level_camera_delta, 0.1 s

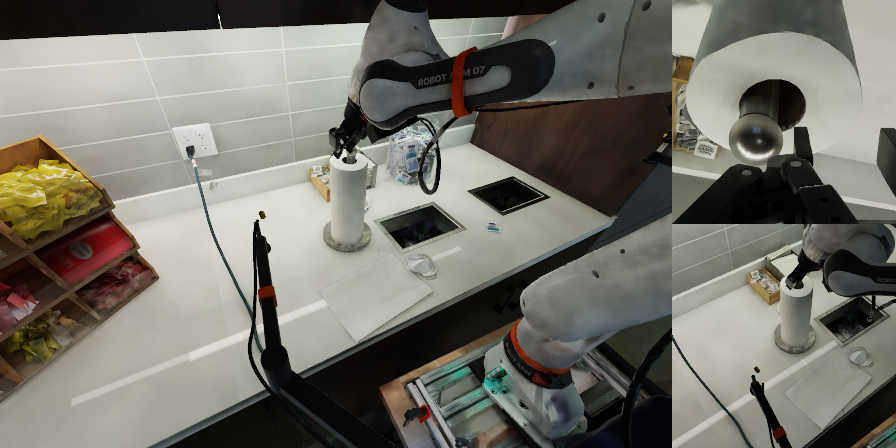R 21 335 680, -27 90 33, -75 2 -66, 41. Camera 680, 0 65 76, 100 0 0

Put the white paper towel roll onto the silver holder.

R509454480498499500540
